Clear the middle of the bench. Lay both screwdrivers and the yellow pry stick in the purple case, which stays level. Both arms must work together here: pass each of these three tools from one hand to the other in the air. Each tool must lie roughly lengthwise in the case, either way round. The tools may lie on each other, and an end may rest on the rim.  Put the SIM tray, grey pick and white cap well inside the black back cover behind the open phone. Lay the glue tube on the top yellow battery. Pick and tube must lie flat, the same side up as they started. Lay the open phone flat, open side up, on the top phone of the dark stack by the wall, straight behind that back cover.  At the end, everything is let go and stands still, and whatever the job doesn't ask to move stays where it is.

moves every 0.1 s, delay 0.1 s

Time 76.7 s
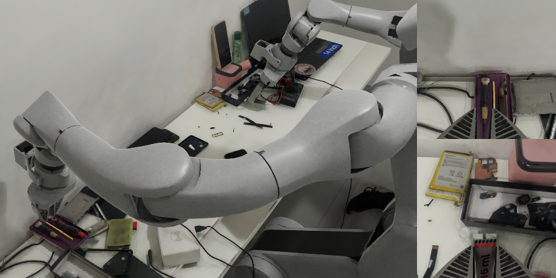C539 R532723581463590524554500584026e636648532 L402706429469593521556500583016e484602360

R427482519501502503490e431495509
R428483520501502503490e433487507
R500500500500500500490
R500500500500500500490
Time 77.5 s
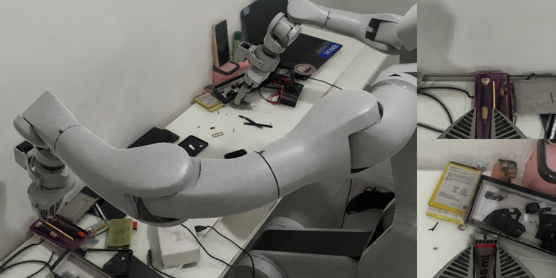C539 R526726581465591523554499584026e624650533 L402706429469593521556500583016e484602360

hold
hold
hold
hold
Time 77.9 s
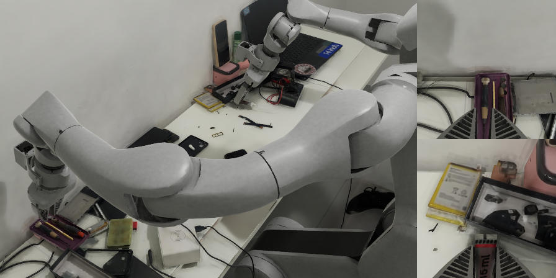C539 R525725582465591523554500584026e624650533 L402706429469593521556500583016e484602360

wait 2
R501492499501500501490
R501484499501500502490
R500475499501501503490
R499470499502501503490e517480510
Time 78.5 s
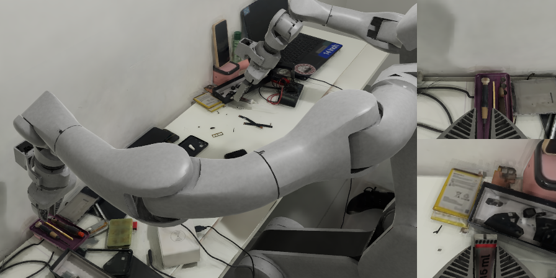C539 R525719581463590524554500584026e625648534 L402706429469593521556500583016e484602360

R486474503502503503490e502482510
R474474514503506503490
R460483514501507503490
R454493511500507502490
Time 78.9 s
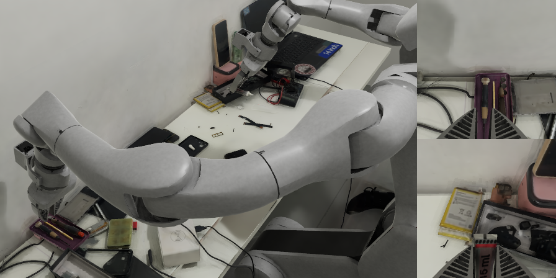C539 R518713583463589528559499580026e621645536 L402706429469593521556500583016e484602360

R451495510500507502490e453496500
R450495510500507502490e454491499
R451492516501508503490
R451495514501507502490
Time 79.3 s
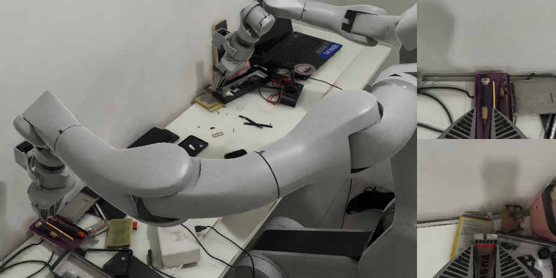C539 R501714588466588532567499574026e604645534 L402706429469593521556500583016e484602360

R465506507500504502490
R476512503499502502490
R489519503
R492520502
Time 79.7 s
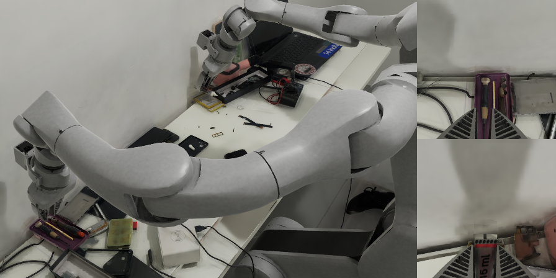C539 R492719590466588533570500571026e592644531 L402706429469593521556500583016e484602360

R495514501
R497508500
R499504500
R500504500
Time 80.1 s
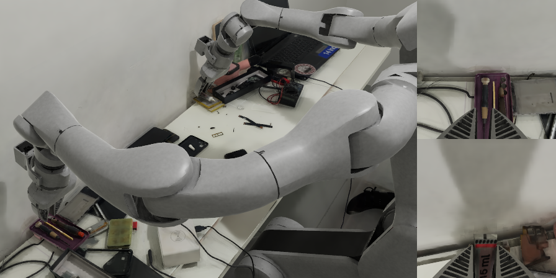C539 R491723591466588533570500571026e591644530 L402706429469593521556500583016e484602360

R500503500
R500503500
R500502500500500500514
R500501500500500500511
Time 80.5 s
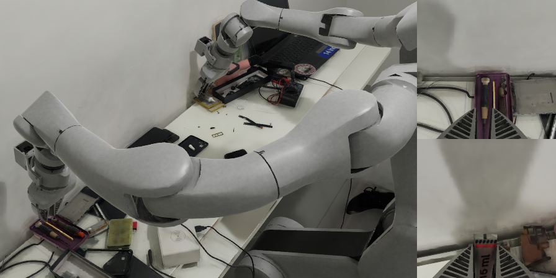C539 R491724591466588533570500571027e591644530 L402706429469593521556500583016e484602360

R500498500500500500508
R500495500
R501485499
R500476499
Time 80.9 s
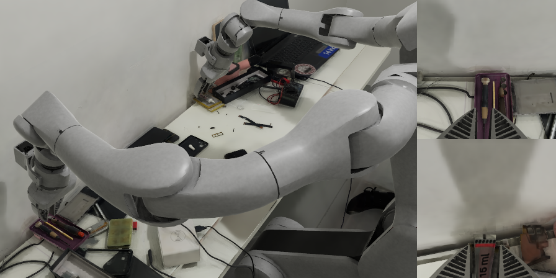C539 R491722590467588533570500571035e591644530 L402706429469593521556500583016e484602360

R501471499
R502468498
R502479499
R500491501e505496505
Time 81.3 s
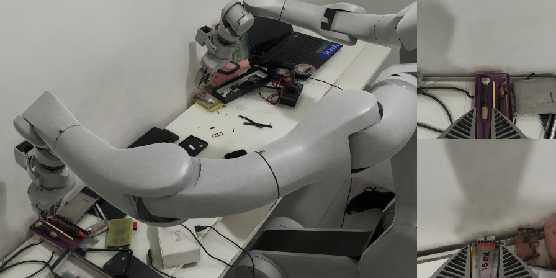C539 R492712590466588533570500571035e592642532 L402706429469593521556500583016e484602360

R500498500e505497504
R499496502
R499497501
R499498500
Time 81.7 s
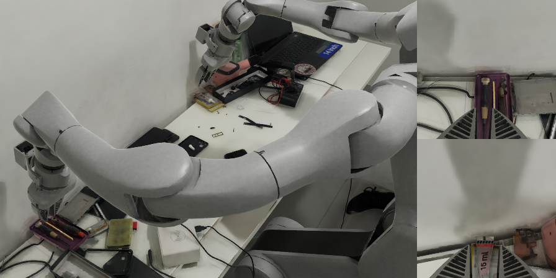C539 R492712590466588533570500571035e592641533 L402706429469593521556500583016e484602360

hold
hold
R507500499499502500485
R515502497498503499485
R527506495497505497492
